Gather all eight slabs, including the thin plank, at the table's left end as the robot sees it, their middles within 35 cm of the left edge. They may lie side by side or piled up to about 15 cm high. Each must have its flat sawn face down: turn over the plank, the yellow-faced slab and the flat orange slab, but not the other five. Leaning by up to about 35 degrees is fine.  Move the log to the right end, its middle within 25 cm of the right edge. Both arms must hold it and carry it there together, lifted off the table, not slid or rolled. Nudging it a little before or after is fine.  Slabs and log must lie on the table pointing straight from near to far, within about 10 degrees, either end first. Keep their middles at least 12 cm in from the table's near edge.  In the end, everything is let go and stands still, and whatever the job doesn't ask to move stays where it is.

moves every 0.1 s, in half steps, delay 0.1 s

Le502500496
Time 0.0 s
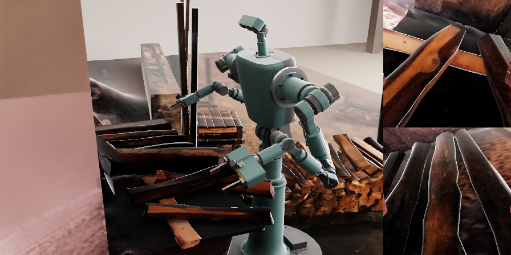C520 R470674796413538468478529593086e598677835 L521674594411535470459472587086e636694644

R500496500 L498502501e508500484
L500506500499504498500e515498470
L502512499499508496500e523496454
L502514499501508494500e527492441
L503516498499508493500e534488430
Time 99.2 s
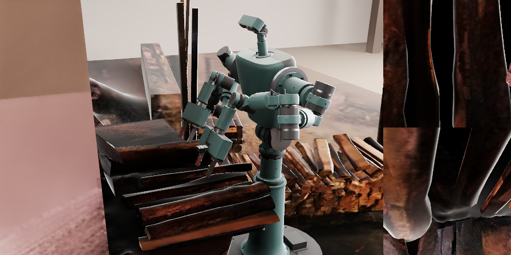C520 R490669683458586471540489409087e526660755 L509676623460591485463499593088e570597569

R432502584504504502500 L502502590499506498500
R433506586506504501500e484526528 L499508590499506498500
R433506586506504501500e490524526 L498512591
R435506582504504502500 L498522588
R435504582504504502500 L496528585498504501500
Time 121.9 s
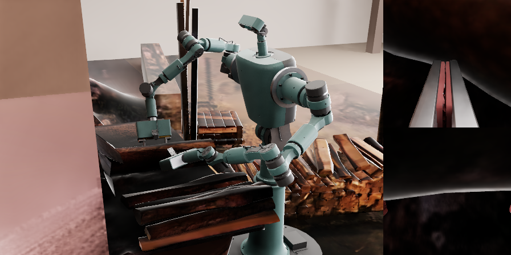C520 R460697704513585449403500475086e502586755 L469694675437545563570500571000e565644579

R504498492
R504498492
R505498493
R505498493
R505498493
R505498493
R505496493 L502498503
R507494492 L502496506
R507492489 L501494507
R509492488 L500494510
R510492490 L500494510
R510490490 L502492509
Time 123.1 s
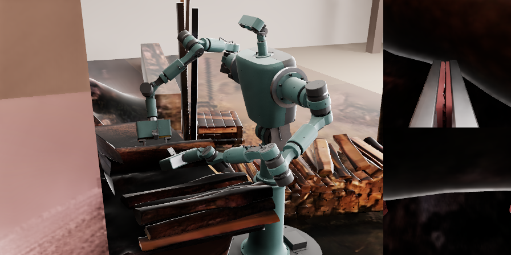C520 R460697704512585449403499475086e503585754 L469694675436546562570500572000e565644579

R511486489 L505488506
R511486489 L506486508
R511484489 L505484509
R511480489 L503480510
R514476489 L504474512
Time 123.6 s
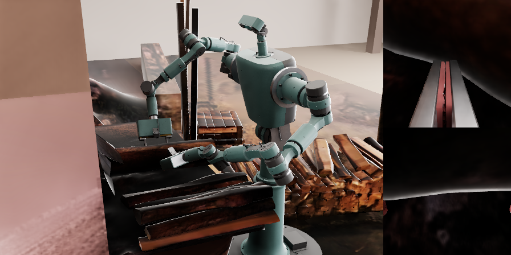C520 R461695705513586450403500475086e504584754 L470693676437547562570500572000e564642579

R529452462493494498500e523476494 L504474512
R521460478 L507472509
R548424442489492496500e541462491 L508464514
R559412426485488497500e550456489 L510454520e488466497
R531440468496494501500 L510454515
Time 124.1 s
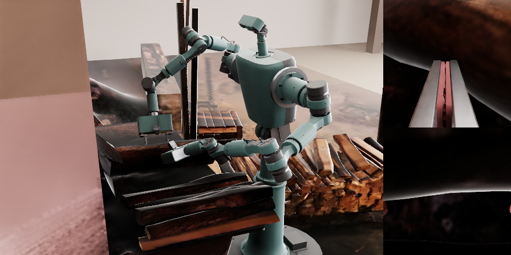C520 R460693709512587453402501478086e507580754 L470689676436547561569499572000e563638578

R568402416485486497500e559452487 L514430547502508503500e475456504
R552444449488492494500e537476492 L509458528e482468504
R533444464491492502500 L516406569505512506500e466444509
R511476494 L505446529501506504500
R506480495 L501484504
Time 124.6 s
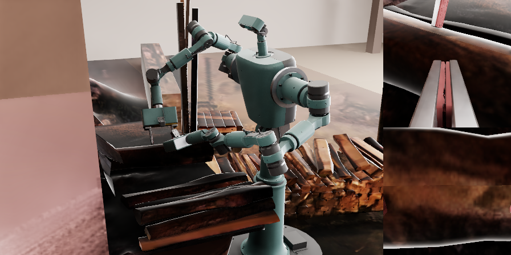C520 R468679699515584447404500473086e513575753 L473677683438545564572499570000e561632578

R503490498 L501488504
R502498496 L499496506
R502500493 L498500507
R502498493 L498500507e504508499
R502498496 Le506508495
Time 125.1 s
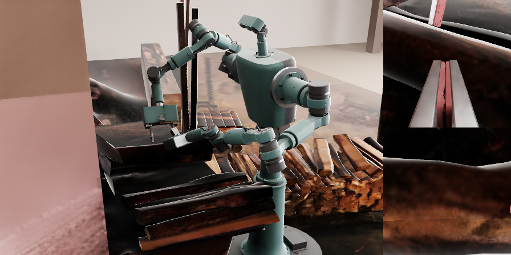C520 R469677697515584447404500473086e515574753 L473675684438545564572500570000e560630578

hold
hold
hold
R485496517 L493512488
R473492534 L487524474499500498500
R468496540 L488528471
